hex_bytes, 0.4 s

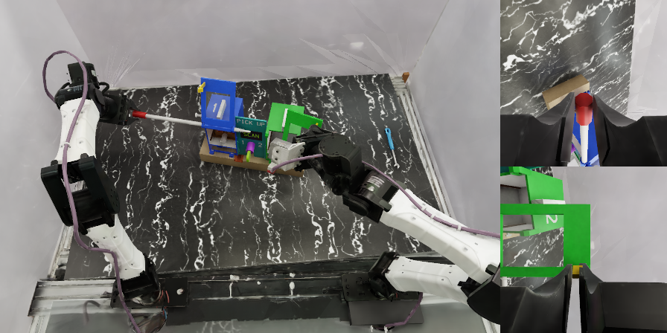R 128 663 492, -39 29 87, 12 -92 36, 9. L -359 768 641, 3 83 56, 17 -55 81, 18. Camera 967, -2 86 51, 100 3 0

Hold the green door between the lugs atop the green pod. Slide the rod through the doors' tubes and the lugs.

7DE81887F8198177EBFFF800800800800800800F3E
